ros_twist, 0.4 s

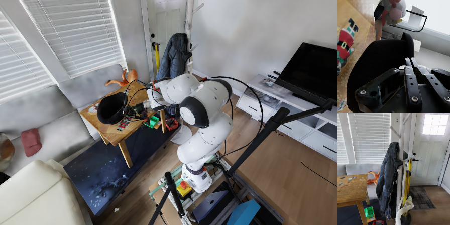R 503 249 672, 40 90 -18, -20 27 94, 4. Camera -175 331 1330, 55 -39 -73, -58 -81 0

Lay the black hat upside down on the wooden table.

twist: {linear: {x: 0.000, y: 0.001, z: -0.031}, angular: {x: 0.01, y: -0.01, z: -0.01}}
gripper: {position: 0.000}
